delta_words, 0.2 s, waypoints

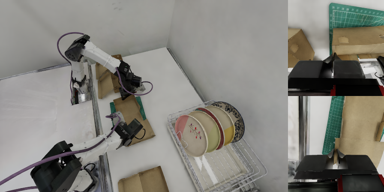R -127 787 232, -30 80 51, 89 5 45, 9. L -136 776 477, 3 100 -4, 36 -5 -93, 2. Camera 825, 0 84 54, 100 0 0

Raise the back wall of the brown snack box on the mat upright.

R right 10 up 32 away 16 tipaway 4 ccw 2 tipright 3 close 8 L close 2
